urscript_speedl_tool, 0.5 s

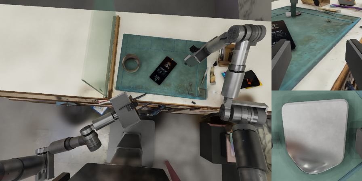R 306 726 321, -11 99 12, 76 1 65, 61. L 50 670 89, 88 15 46, 46 1 -89, 40. Camera 997, 0 98 20, 100 0 0

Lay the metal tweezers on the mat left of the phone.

speedl(in_tool([-0.049, -0.001, -0.101, -0.12, 0.00, 0.69]), a=5) # right
rq_move(154) # right
speedl(in_tool([0.000, 0.000, 0.000, 0.00, 0.00, 0.00]), a=5) # left
rq_move(126) # left
